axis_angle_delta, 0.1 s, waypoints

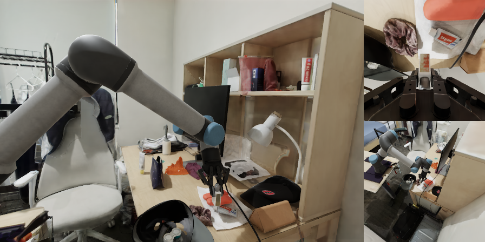R 674 -49 109, -22 -53 -82, 93 -38 -1, 21. Camera 223 -483 451, 55 83 -14, 84 -55 3

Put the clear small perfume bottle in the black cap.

position: 0.1 0.0 2.7; rotation: -0.12 -0.98 0.16 0.6; gripper: 0.0
